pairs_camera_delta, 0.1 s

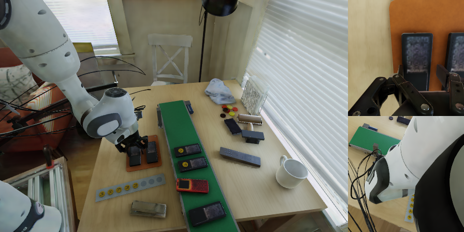R -178 173 786, 3 74 68, 98 -14 11, 61. Camera 679, -2 -74 -68

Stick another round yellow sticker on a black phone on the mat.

position x=-5 y=-18 z=-20 rotation rx=-0.2 ry=-2.5 rz=-1.5 grip=+1
